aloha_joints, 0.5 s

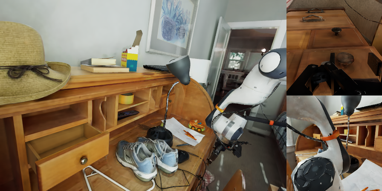R joints -54 52 4 -113 53 167 -99, 346 -445 73, 24 5 -97, 9 99 7, 60. Camera 354 465 669, 50 -82 -27, -83 -54 11
[-0.946, 0.905, 0.062, -1.968, 0.926, 2.909, -1.729, 0.68]

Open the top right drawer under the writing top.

[-0.975, 0.950, 0.089, -1.924, 0.962, 2.935, -1.794, 0.68]
